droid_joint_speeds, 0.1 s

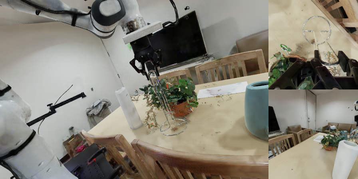R joints -7 -3 -8 -127 0 123 -75, 497 -130 321, -1 0 -100, -85 53 1, 36. Camera 161 -553 418, 47 86 -21, 76 -51 -40

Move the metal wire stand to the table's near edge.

[0.01, 0.15, 0.01, -0.09, 0.03, 0.23, 0.00, 0.99]
